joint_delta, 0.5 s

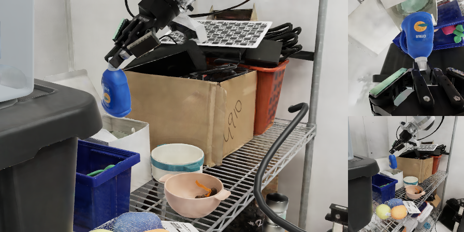R joints -37 52 36 -72 22 128 -100, 809 -40 296, 34 63 -70, -93 35 -13, 21. Camera 179 578 451, 58 -76 -30, -79 -61 0

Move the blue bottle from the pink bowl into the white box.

R507514497518491493491480
